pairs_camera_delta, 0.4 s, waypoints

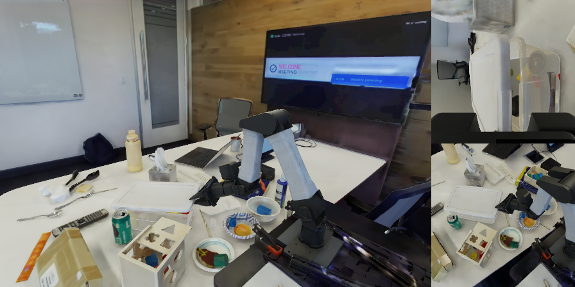R -90 227 868, -81 26 53, 43 87 23, 15. Camera 649, 3 -94 -33

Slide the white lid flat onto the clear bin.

position x=+3 y=-1 z=+4 rotation rx=-0.4 ry=-1.6 rz=+0.0 grip=-15
